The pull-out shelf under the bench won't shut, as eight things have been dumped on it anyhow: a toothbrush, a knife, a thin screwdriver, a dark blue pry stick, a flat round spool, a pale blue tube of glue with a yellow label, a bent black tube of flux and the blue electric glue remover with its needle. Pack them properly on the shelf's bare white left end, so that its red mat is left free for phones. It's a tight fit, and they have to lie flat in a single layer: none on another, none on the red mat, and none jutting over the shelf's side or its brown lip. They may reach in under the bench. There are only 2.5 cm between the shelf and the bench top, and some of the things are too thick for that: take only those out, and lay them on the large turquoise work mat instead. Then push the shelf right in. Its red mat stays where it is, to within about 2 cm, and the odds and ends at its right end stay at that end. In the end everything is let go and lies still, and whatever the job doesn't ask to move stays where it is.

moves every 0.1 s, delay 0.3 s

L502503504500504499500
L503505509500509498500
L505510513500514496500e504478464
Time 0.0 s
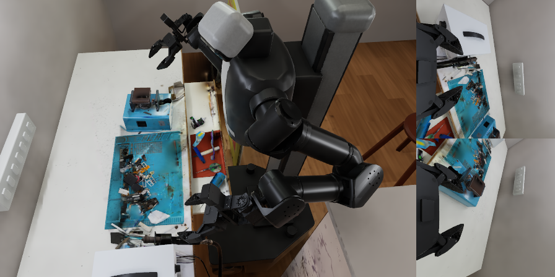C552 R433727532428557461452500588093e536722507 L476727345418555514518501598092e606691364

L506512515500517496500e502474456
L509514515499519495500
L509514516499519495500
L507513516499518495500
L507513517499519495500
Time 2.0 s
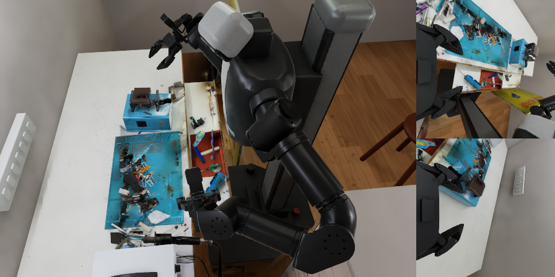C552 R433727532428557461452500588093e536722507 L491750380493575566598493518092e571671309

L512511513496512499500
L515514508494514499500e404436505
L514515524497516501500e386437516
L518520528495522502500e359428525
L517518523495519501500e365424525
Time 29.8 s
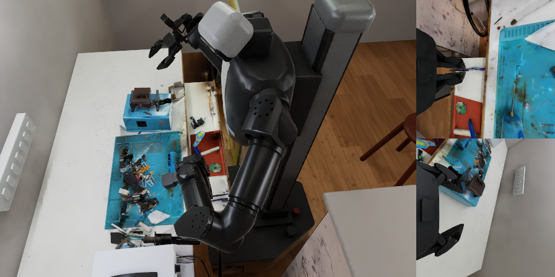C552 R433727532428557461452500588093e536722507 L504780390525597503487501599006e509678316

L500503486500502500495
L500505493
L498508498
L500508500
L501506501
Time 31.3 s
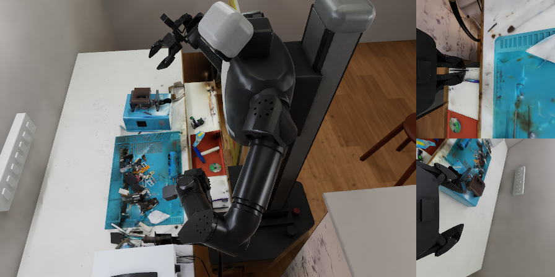C552 R433727532428557461452500588093e536722507 L504787381525597502491501600009e511677314

L500500502
hold
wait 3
L499485507501498500500
L498471513501496499500
L494477524501492499533
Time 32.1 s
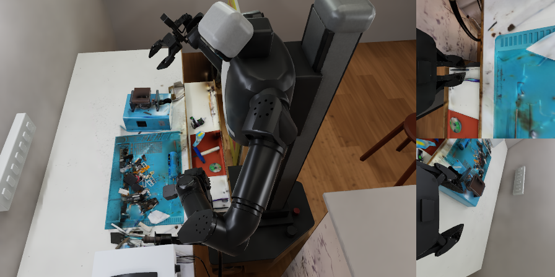C552 R433727532428557461452500588093e536722507 L504787382525597502491501600011e511678314

L492489532501489500533
L496494537502490499526
L499497523502495499510
L498500523501494499500
L496501530501490498500
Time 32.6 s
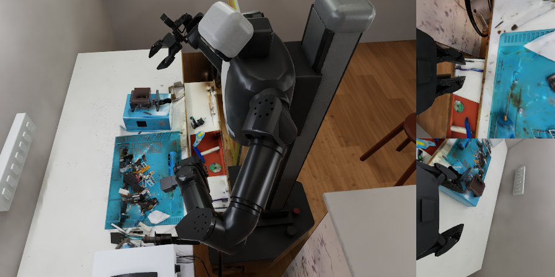C552 R433727532428557461452500588093e536722507 L502779392526596506478500598038e509678315

L496500539502489498500
L497501524501493499500e497515511
L498501524502494499500e499516511
L495502530502490498500
L495501538502489498500
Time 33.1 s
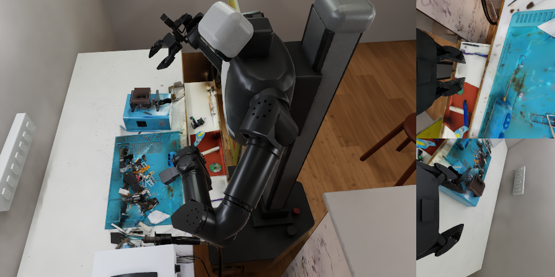C552 R433727532428557461452500588093e536722507 L501779406527595512465498593044e505684322

L497501524501494499500
L498501524502494499500
L495502530502490499500
L496501538502489499500
L498500524501493499500
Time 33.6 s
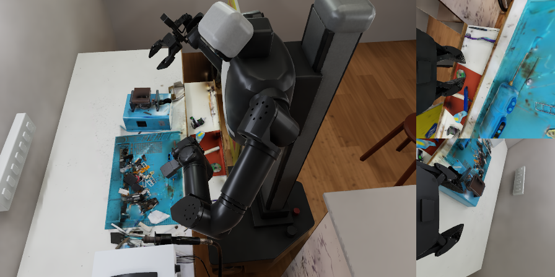C552 R433727532428557461452500588093e536722507 L499779420527594518452497588044e502692329

L498500524502493499500e504516515
L495502530502490499500e505520520
L497501538503489498500
L497500524502494499500
L497501523501493500500
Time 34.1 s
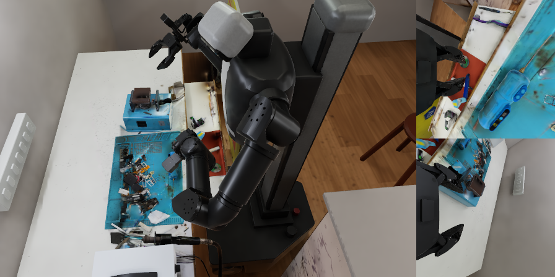C552 R433727532428557461452500588093e536722507 L497780434525594525438495578044e502699337

L495502530501490500500
L497501539503490499500
L497501524502494499500e507514519
L497501523501493499500e509514520
L495502530502490499500
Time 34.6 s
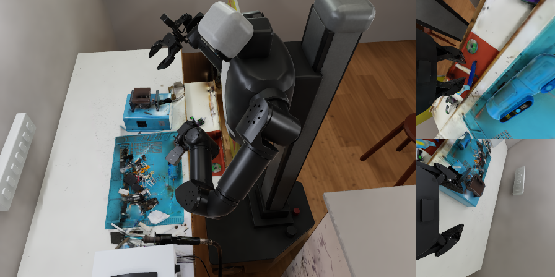C552 R433727532428557461452500588093e536722507 L495780449521592532427493568044e502706348

L497500536503490499500
L497501523501493500500
L498501519501494500500
L497502518501494500500
L498501517501495500500
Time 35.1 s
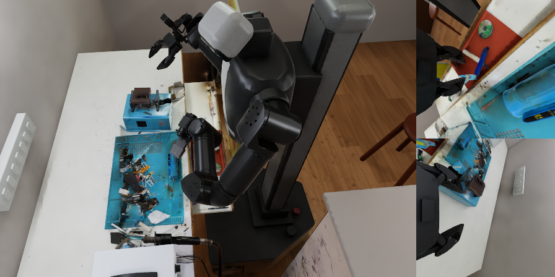C552 R433727532428557461452500588093e536722507 L493780463517591538417492556044e505712360

L497501514501496500500
L498501511501496500500
L498501509500497500500
L499501507500498500500
L498501506
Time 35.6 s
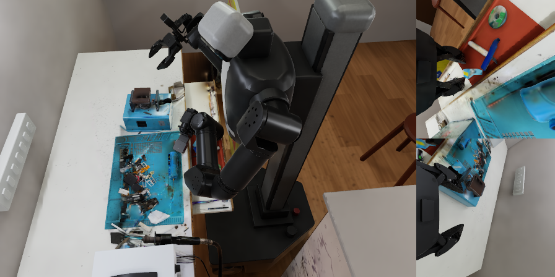C552 R433727532428557461452500588093e536722507 L492781472514590541413491548044e507715367

L499501505500498500500
L498501505500497500500
L499501505
L499501503
L499501502
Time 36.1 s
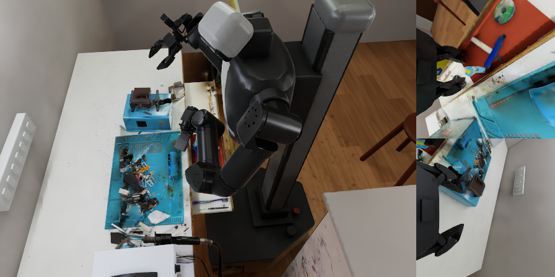C552 R433727532428557461452500588093e536722507 L491781475512590542411491545044e507715371

L498501500
hold
hold
hold
L499505500
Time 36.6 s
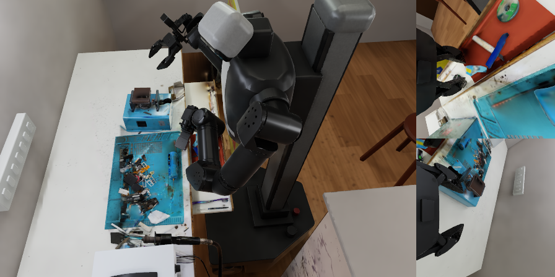C552 R433727532428557461452500588093e536722507 L491781476512590542411491544044e508716372

L499508500500499500500
L500508501
L501507501
L500506501
L501506500
L501505501
L501505501
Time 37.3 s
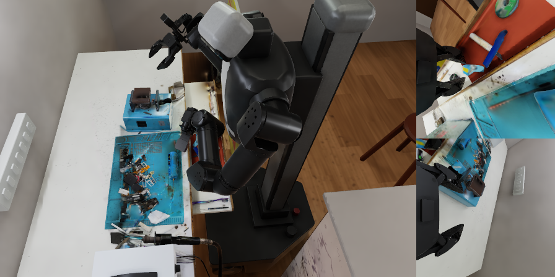C552 R433727532428557461452500588093e536722507 L490784476511590542410491543044e508716372

L501503500
L501502500
L501501500501500500460
L501501500500500500460
L501502499500500499464
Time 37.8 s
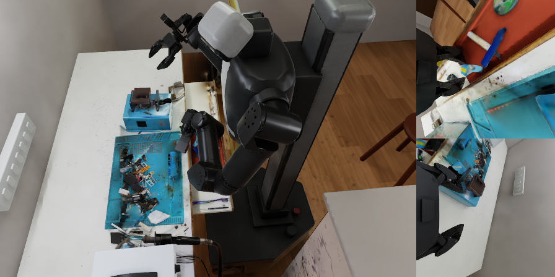C552 R433727532428557461452500588093e536722507 L490786477511590542410491543044e509716373

L499503496499499500478
L500503495499499500491
L502503496
L501503497
L501503497
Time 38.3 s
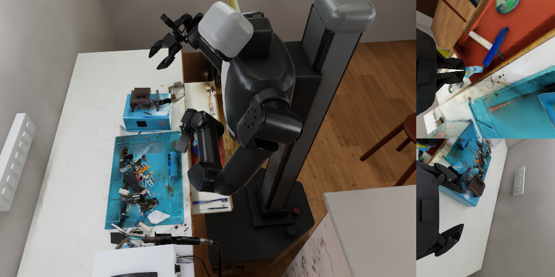C552 R433727532428557461452500588093e536722507 L490785477511589543410490543000e509717372

L501502497
L501502497
L501502497
L501502498
L501502498
L501502498
L501502499
L501502499
L503502499
L506502499
L509501499
L511501500
L508500500
L505499501
L505499503
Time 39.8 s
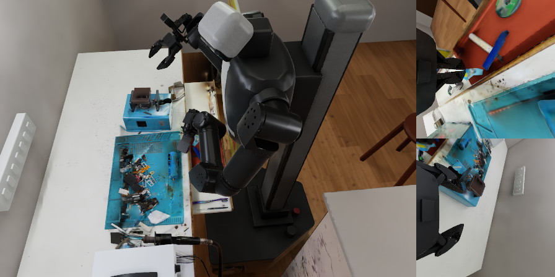C552 R433727532428557461452500588093e536722507 L492786477511590543410491543000e510717372

L506501504
L504501505
L504499504
L506499504
L505499503
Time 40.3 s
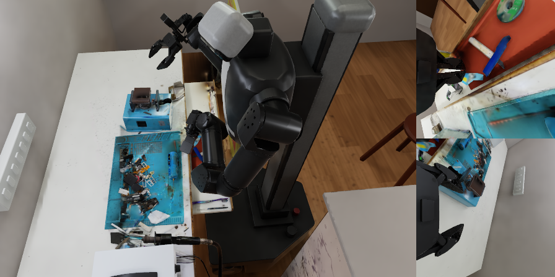C552 R433727532428557461452500588093e536722507 L495787476511590542410491543000e512718372

L505499503
L505498503
L505498502
L500500500500500500500
L500500500
hold
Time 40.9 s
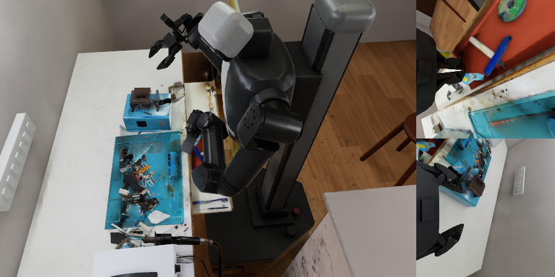C552 R433727532428557461452500588093e536722507 L495787477510590542410490542000e512718372

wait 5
L495489492500504499500
L491478484501508499500
L490480478500514501540
L497490476498518502540
L502496474496519502540
L504497474496519502535
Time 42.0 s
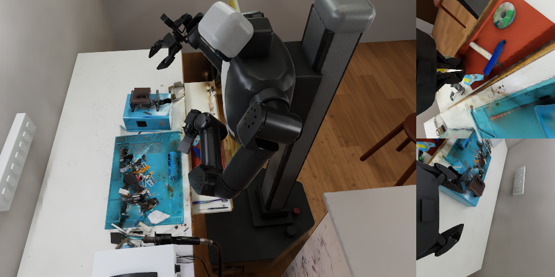C552 R433727532428557461452500588093e536722507 L496783472516590541414492550003e508716368

L504498475496519503523
L505499474496519503514
L506499474496519504505
L506499473496519504500
L507500474497519504500
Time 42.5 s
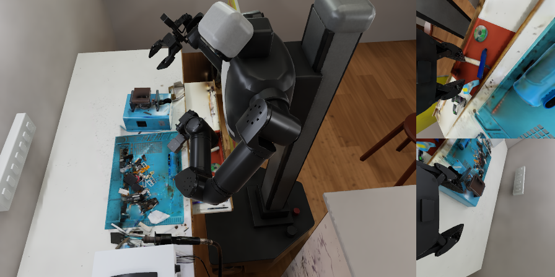C552 R433727532428557461452500588093e536722507 L498781459525593528435495576056e499708360

L507500474497519504500
L508501474497519505500
L508500474497519505500
L508501476497518505500e484480494
L506500480498515504500e484480496
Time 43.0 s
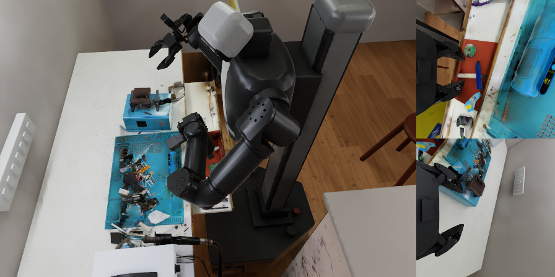C552 R433727532428557461452500588093e536722507 L503782446526596513465497593059e494702354

L505500483498513503500
L503499491499507502500
L502499493500506502500
L503499493500507502500e491488499
L503500492500506502500e489486500
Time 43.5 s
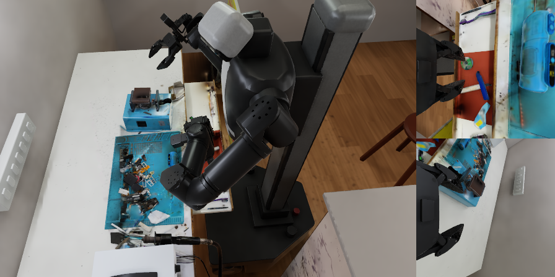C552 R433727532428557461452500588093e536722507 L506782436522598503490500599059e488695352

L501499494500505502500
L502499495500505501500
L502499496500505501500
L502499496500504501500
L502499496500504501500e492490502
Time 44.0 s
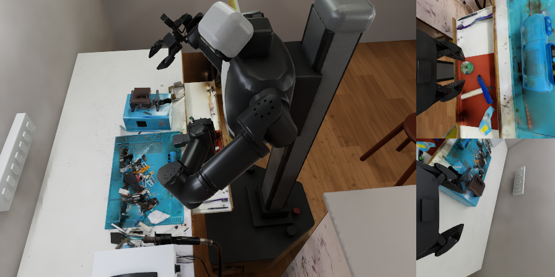C552 R433727532428557461452500588093e536722507 L508783432519598500498500600059e486691351

L501499497500503501500e491489503
L499498499
L500498501
L500498502
L500498502
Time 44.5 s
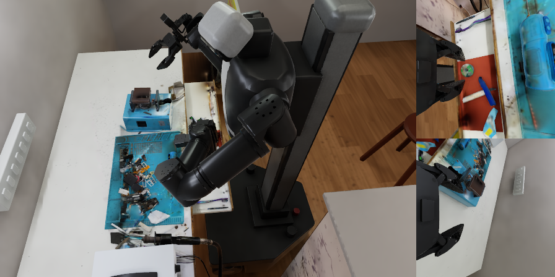C552 R433727532428557461452500588093e536722507 L508783430517598499504501600059e484688351

L500498501
hold
hold
hold
hold
L500505500
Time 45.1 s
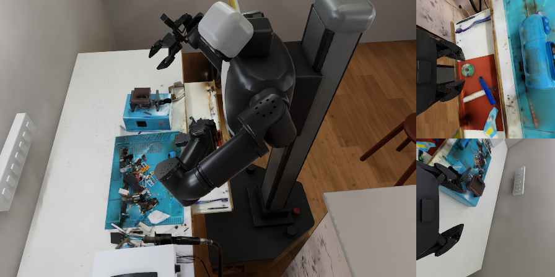C552 R433727532428557461452500588093e536722507 L508783430517599499504500600059e483688352

L500508500500500501500
L501509499
L502508499
L500507499
L500507499
L501507500
L501506500500500501500
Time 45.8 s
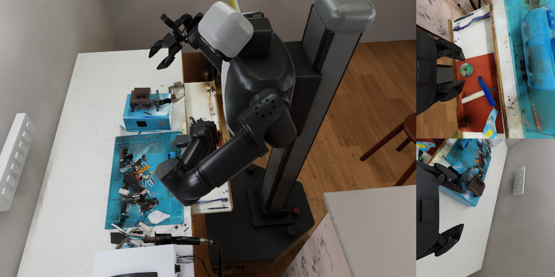C552 R433727532428557461452500588093e536722507 L508785431516599499504500600059e484689352

L500504499
L501503499
L501502499500500500460
L500502499500500500460
L500502499499500500460
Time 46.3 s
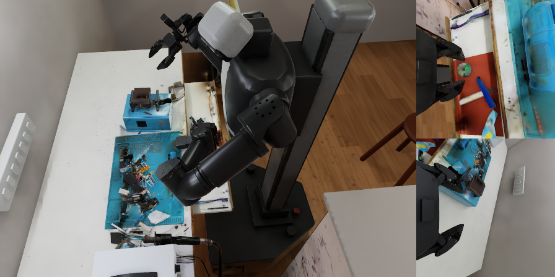C552 R433727532428557461452500588093e536722507 L508787431515599499504500600059e484689353

L500501499499500500460
L500501499500500500460
L500501499500500500460
hold
hold
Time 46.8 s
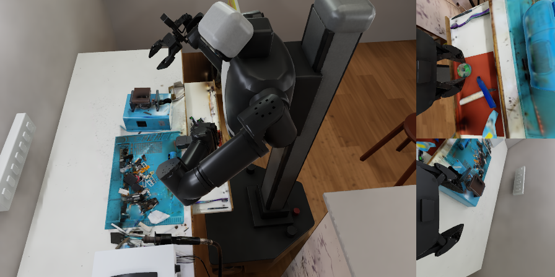C552 R433727532428557461452500588093e536722507 L508788431516599499505500600047e484689352

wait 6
L495491492500499501490
L491480485500498501490
L484484477500496502490
L479493473500495502490
L480498471500496502490
L481499471500496502490
L481499470500495502490
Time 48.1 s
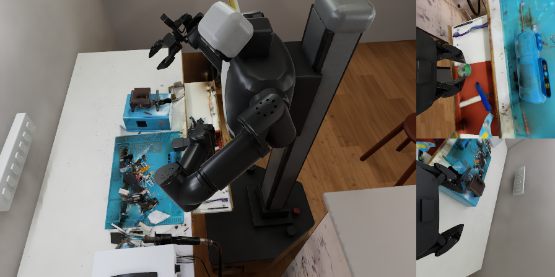C552 R433727532428557461452500588093e536722507 L504783424514599500501500600047e485685345

L482499472499496502490
L484500477499497502490
L487502482500497502490
L488503483500497502490e510498486
L493501489e508500491
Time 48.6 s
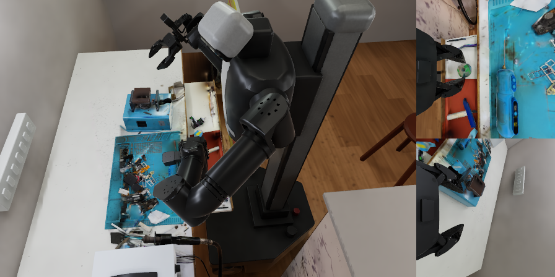C552 R433727532428557461452500588093e536722507 L495783410511599500494500600047e489679333

L493502496
L492504500
L491504500
L495501502
L496501502
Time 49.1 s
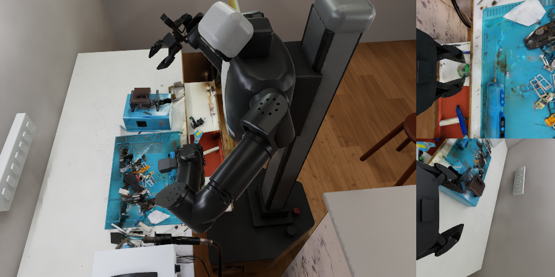C552 R433727532428557461452500588093e536722507 L491785404509600500491500600047e492678329

L495502502
L495502502
L496502502
L498503502
L499503502
